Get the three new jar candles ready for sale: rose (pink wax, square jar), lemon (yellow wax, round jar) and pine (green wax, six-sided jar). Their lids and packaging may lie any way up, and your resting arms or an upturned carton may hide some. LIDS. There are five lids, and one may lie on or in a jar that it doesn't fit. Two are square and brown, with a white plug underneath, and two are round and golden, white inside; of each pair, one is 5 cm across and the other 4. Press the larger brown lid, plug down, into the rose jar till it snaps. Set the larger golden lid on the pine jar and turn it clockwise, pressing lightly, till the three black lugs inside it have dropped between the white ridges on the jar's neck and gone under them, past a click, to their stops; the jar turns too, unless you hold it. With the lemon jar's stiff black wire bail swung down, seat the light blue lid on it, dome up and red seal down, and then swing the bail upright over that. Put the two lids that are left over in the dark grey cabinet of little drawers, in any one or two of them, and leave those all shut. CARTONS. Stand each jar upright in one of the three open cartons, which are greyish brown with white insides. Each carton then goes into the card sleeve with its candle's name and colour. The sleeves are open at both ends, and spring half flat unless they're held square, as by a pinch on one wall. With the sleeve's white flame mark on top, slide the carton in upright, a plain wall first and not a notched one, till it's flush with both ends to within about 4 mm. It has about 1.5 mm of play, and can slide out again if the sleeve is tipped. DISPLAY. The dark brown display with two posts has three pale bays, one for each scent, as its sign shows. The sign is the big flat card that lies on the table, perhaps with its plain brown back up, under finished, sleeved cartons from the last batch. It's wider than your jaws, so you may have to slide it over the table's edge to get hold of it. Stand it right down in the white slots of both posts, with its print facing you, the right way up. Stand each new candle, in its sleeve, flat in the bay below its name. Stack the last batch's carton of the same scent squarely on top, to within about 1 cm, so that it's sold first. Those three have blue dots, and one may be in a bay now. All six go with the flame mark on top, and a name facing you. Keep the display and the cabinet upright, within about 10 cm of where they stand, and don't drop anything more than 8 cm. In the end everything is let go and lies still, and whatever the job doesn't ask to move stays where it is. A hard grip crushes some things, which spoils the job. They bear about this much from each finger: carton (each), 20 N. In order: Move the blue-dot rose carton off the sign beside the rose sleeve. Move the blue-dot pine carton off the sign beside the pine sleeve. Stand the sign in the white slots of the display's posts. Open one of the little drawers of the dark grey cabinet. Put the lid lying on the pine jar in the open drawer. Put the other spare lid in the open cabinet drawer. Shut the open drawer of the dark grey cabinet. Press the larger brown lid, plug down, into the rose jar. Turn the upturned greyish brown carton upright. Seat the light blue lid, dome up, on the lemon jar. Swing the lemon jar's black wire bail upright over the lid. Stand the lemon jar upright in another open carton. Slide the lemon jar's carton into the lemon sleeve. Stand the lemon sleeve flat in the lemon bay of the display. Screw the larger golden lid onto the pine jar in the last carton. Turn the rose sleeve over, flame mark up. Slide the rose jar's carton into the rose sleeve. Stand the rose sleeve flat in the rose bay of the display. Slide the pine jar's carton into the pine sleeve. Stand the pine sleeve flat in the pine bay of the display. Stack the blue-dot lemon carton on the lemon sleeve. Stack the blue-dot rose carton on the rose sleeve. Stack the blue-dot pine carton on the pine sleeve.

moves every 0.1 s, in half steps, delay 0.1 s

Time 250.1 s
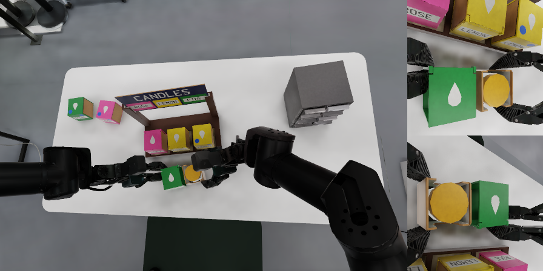C574 R463712269438577485477500597062e546603232 L436713271554583513522501402003e357586244

hold
hold
R500498500501502494500
R498498500503502488500
R496496496501500488500
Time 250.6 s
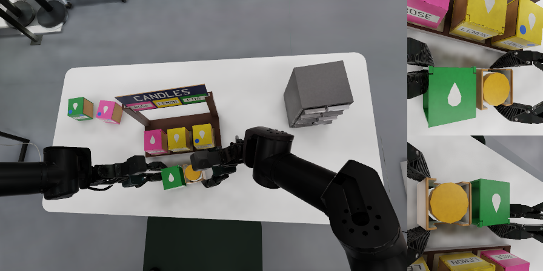C574 R463712269440579487478500598062e546602233 L436713271554583513522501402003e357586244

R493496495501500490500
R491500495
R487500491
R491500493
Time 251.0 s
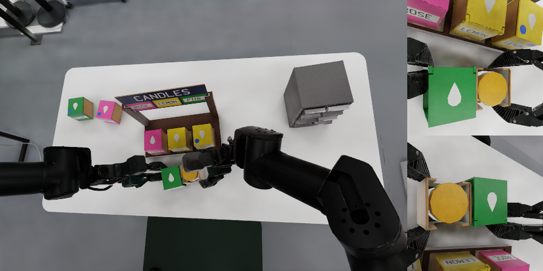C574 R462712269444582488478500598062e545599234 L436713271554583513522501402003e357586244

R495494494
R491498495499498506500
R487500495497498510500
R485504493497500514500
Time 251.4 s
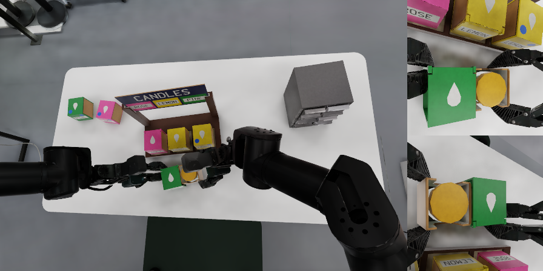C574 R461712269443581487478500598062e545600234 L436713271554583513522501402003e357586244

R485504493497500514500
R489502493497500508500
R491500493
R491498493
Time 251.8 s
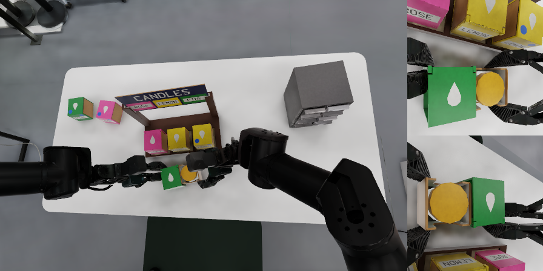C574 R460713269438578487479500598062e545603233 L436713271553584513522501402003e357586244

R491498493
R491498493
R493498495
R493498495
R493498495
R493498495
R493498495
R493498495
R493498495
R493498495
R502498496502498496500
R510496499503496490500
R512496501503496486500
R514498505503498486500
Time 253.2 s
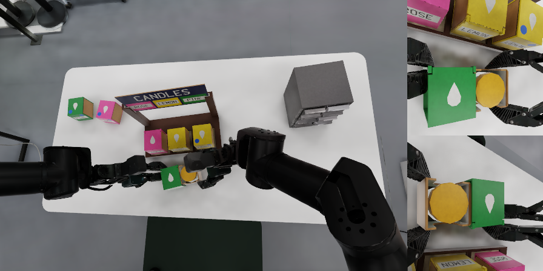C574 R460712268441580486477500597062e545601234 L436713271553584513522501402003e357586244

R509500505503500492500
R500502502
R500500500
R504496502
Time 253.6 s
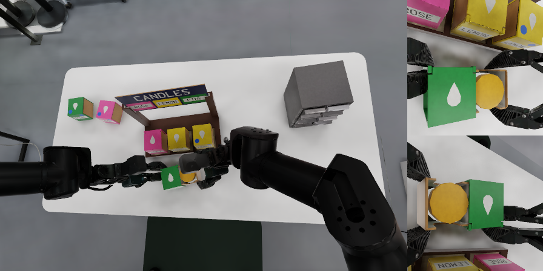C574 R460711268445582487476500597062e544599235 L436713271553584513522501402003e357586244

R502500504498502502500
R498502502499502508500
R496504502497502512500
R496506502497500512500
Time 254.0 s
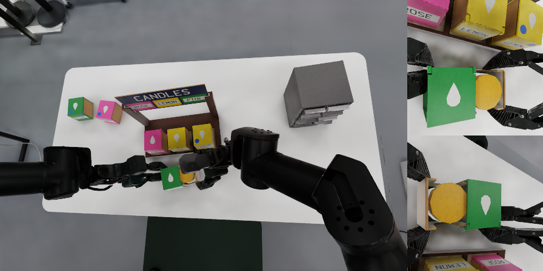C574 R459712268442580486476500597062e544600235 L436713271554583512522501402003e357586244

R500504504499500506500
R505502506
R507502505
R507502505
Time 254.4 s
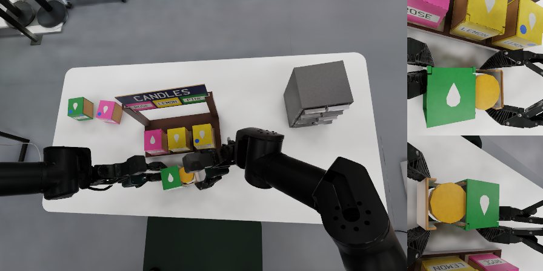C574 R458712267438577485476500597062e544603234 L436713271554583513522501402003e357586244

R507502505
R507502505
R504502504
R504502504
R504502502
R504502502
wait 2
R494500499
R484500498
R475500494
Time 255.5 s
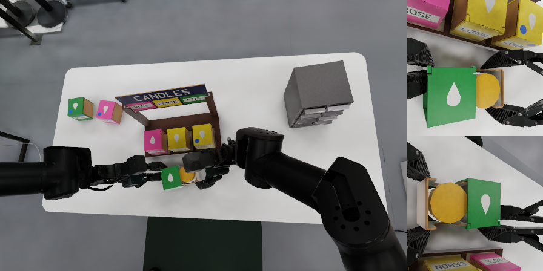C574 R458712268439578485476500597062e544603234 L436713271554583513522501402003e357586244

R473500492
R477498492
R479498494
R479498494
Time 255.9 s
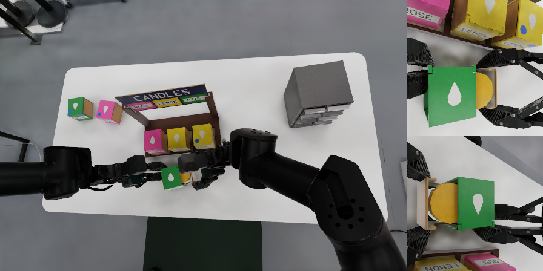C574 R455712267439578486477500597062e542603235 L436713271554583513522501402003e357586244

R479500494
R483500494
R487498495
R492498497
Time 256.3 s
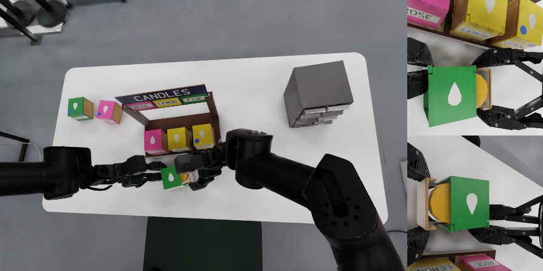C574 R452712267439578485476500597062e541603236 L436713271554583513522501402003e357586244

R494498497
R494498497
R494500497
R496500498
hold
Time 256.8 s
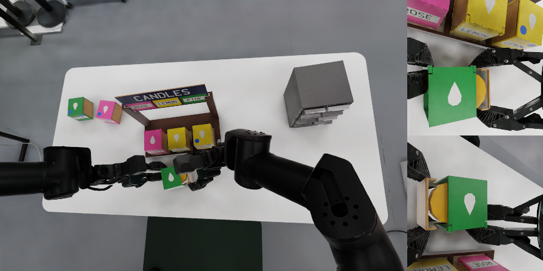C574 R451712267439578485476500597062e541603236 L436713271554583513522501402003e357586244

hold
hold
R500500498500500500514 L500500500500500500514
R500500498500500500513 L500500500500500500510
R500500500500500500510 L500500500500500500508
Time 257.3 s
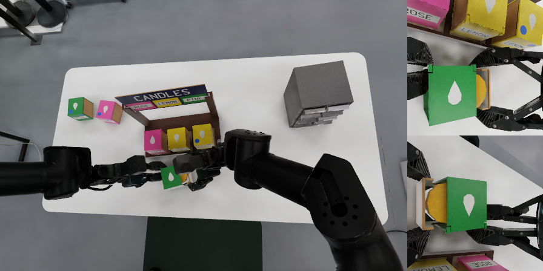C574 R451712267439578485476500597067e541603236 L436713271554584513522501402007e357586244

hold
hold
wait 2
R506488501 L492486499
R512478503 L484474498
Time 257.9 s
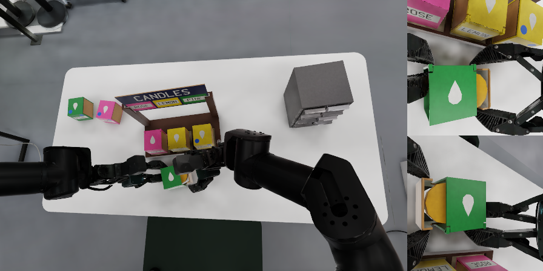C574 R451712267439578485476500597074e541603236 L435713270553584512522500402012e357585243

R521460506 L476456500
R527452506 L472444499
R530438517501502492507 L482438498496480504540
R534432523502504484507 L494436497489460509540
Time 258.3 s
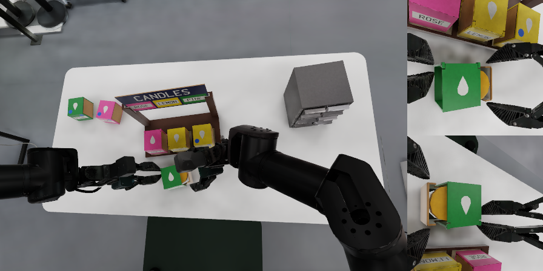C574 R455704267440578485476500597074e544597235 L430706268552585513525499403016e352579241

R535428549507506469506 L517434490485446511540
R539432569508508455500e464424523 L528436493485436513540
R528458588511508447500e424442543 L539452490487432511540
R519486601513508447500 L545466492489430511535
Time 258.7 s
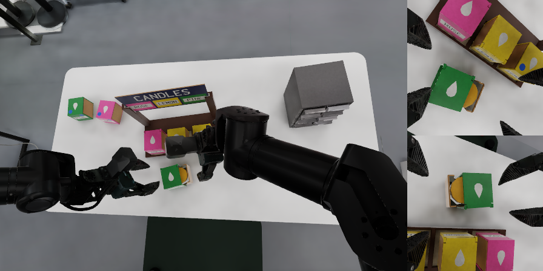C574 R464693278461592491483503598081e541584238 L430696266535591522565493424066e353572240

R519504591509508451500 L549486487491430509522
R518506583510508455500 L551494489497428506510
R514504559507506467500 L549502483500426504500e549574532
R508504539506504477500 L550506479502426504500
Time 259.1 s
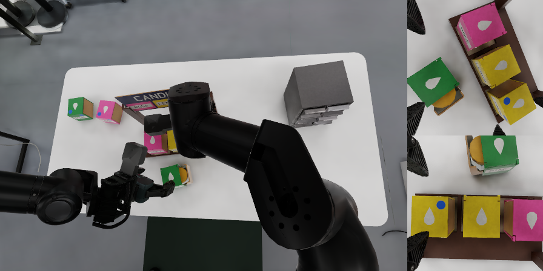C574 R468692295493600498489501599081e520580246 L437693266513594531595497470095e362578245

R510504519503504488500e480518504 L548508477502434502500
R502504504e502520502 L546508478504442500500
R498504498 L531506485504460500500
L523506490502474500500
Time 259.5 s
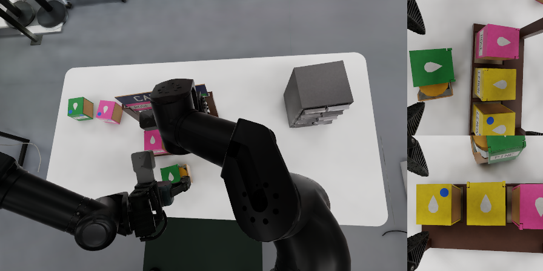C574 R469693299501600500490500600081e514582247 L444694263495593536599500515095e375592250

L512500501502486500500
L508498501
L502496504
L502496504
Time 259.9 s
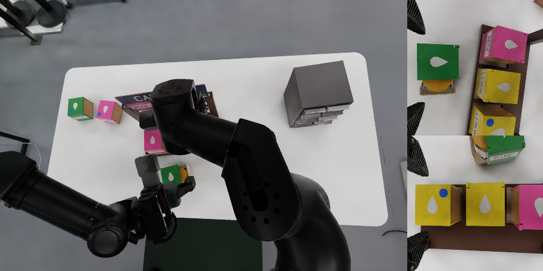C574 R469693299500600500491500600081e514583247 L447695262492593536597500523095e380596251

L502496504
L502496504
L500498504
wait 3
R498516502 L499516510
R496532504 L496534518
R494542501 L494544517
R496538496 L493540513
R496524496e504528500 L495526507
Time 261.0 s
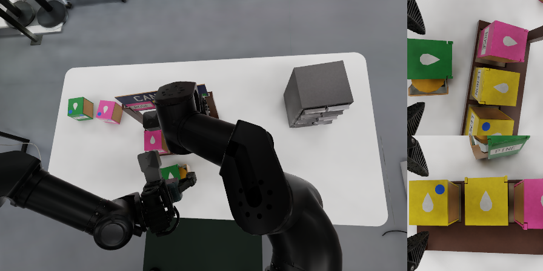C574 R469698300501600500492500600081e513587247 L446700265492593537597499524095e380598250

R496520498e506530499 L494522505
R494522497 L496522504
R498522496 L496522504
R498514498 L498516502
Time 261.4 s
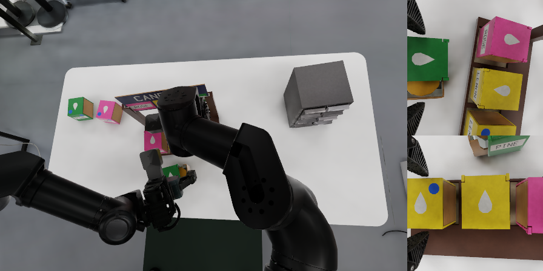C574 R469702299501600500491500600081e513592247 L446704267492593537597499524095e380600250

R494506499500500502494 L500506498498500500494
R496502500500500502494 L500498496498500500494
R496500500500500500489 L502494496500500500494
R498500500500500500489 L500494496500500500489e494508497
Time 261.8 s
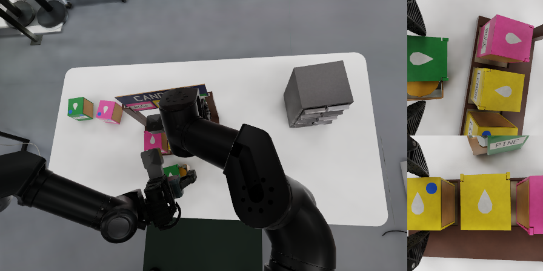C574 R469704299500600500492500600076e513593247 L446705267491593536597500524091e381601250

R496500498500498500489e508514497 L499496494500500500489e494508497
R496500498500498500489e508516497 L499498492498500500489
R496502496498500502489 L501498494498500500489
R498500498500500500494 L502498496500500500489
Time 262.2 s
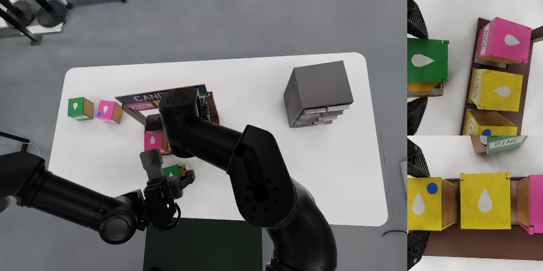C574 R469704300500600500492500600070e514594247 L445704267491593536597500524083e380601250

R500500498500500500494 L502496496500500500489
R500500498500500500494 L502498496500502500489
R500500500500500500504 L502498496500502500489
L502498496500502500489
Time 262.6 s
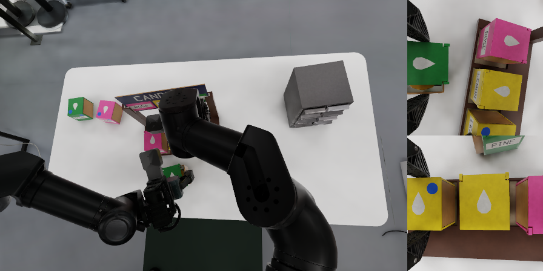C574 R468704299500600500492500600070e514595247 L446703266491593537597500525075e380601250

L500498496498502500489
Re506510497 L500500496498500500489
Re506510497 L502500498500500500489
L502502498500500500489
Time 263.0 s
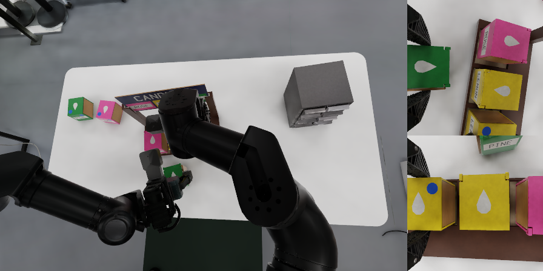C574 R468704299500600500491500600070e515596247 L446703266491593536597500524066e380601250

L502502498500502500489
L500502498500500500489
L500502498500500500489
L500502498500500500494
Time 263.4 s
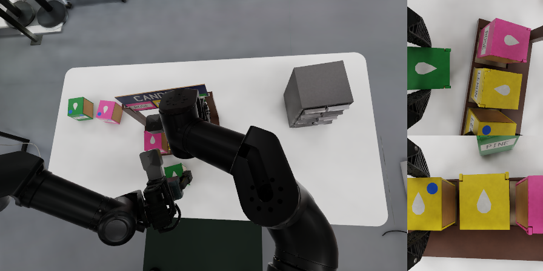C574 R468704299500600500492500600070e515596247 L446703266491593536597500524062e380601250

L500502498500500500494
L500502498500500500494
L500502498500500500504
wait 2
R500486500
R500470500
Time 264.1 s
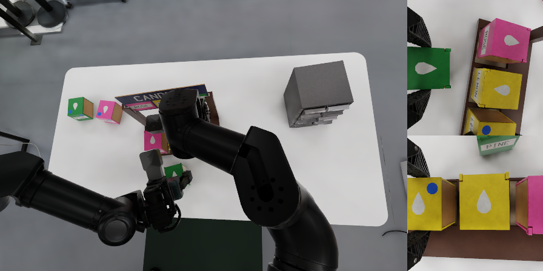C574 R468704299500600500492500600070e516595246 L446703266491593536597500524062e380601250

R515454491
R532448481
R554462473 L500492498
R562474472 L500484498
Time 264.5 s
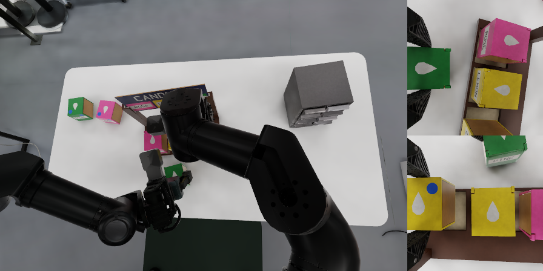C574 R473697296500600500492500600070e522591245 L446703266491593536597500524062e380601250

R567482470 L500476500
R543486482e546494482 L503480506
R546486498e543496482 L521478508500502498500
R554484501 L537476509500504500500
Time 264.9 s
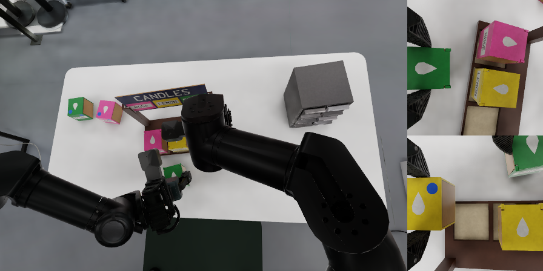C574 R484694291501600500492500600070e534587241 L446700265491593536597500524062e380599250

R573480505 L549470513502506500500
R549484505 L535478511
R549486509 L537482513502502498500
R557484511 L547482514502504500500
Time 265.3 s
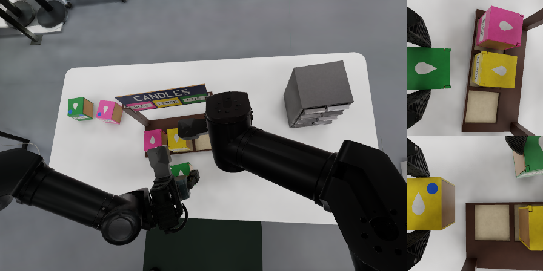C574 R495691291500600500492500600070e542585237 L453697266492593536598500520062e385598251

R576480515 L560478514502506500500
R553484513 L543482512
R553484513 L540482522502504498500
R559482513 L545482530502506500500
